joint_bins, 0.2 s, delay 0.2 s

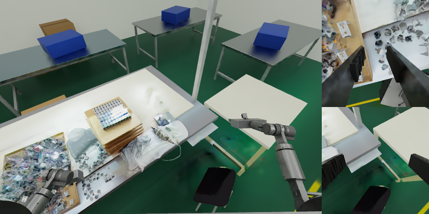R joints 107 -68 -71 -78 13 53 -9, 704 -510 347, 73 0 -68, 1 -100 1, 96. L joints 90 87 -102 -75 9 66 -27, 397 566 118, 19 5 -98, 34 -94 2, 33. Torso joints 408. Base. Camera 62 1 1160, 69 0 -72, -1 -100 -1

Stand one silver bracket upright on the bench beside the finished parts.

128 128 128 128 128 128 128 255 130 129 127 128 127 127 128 87 128 128 128 128
